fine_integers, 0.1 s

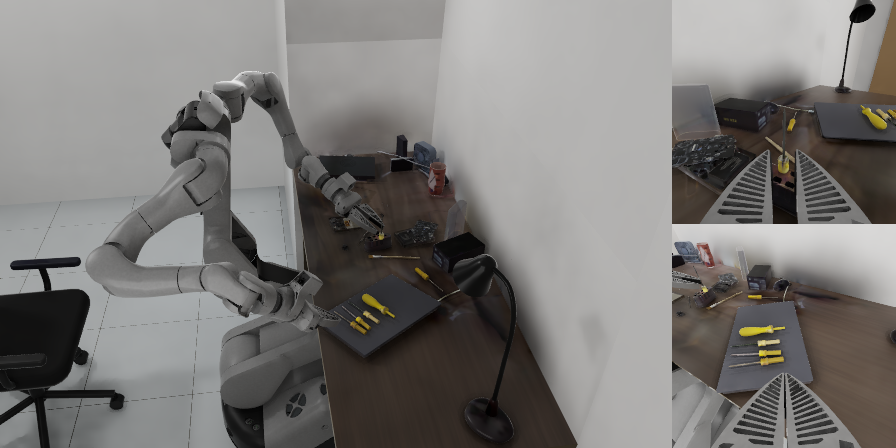R 287 -401 141, 66 35 -67, 47 -88 0, 0. L 501 94 78, 60 -73 -33, -77 -64 0, 29. Camera 122 -1543 1239, 12 82 -56, 99 -14 0
28721,-40124,14131,-26247,-6537,-11701,0,50098,9443,7825,20112,-9418,14281,2899

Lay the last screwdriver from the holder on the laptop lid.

28729,-40107,14131,-26248,-6526,-11690,0,50506,8753,7242,20134,-9454,14270,2488
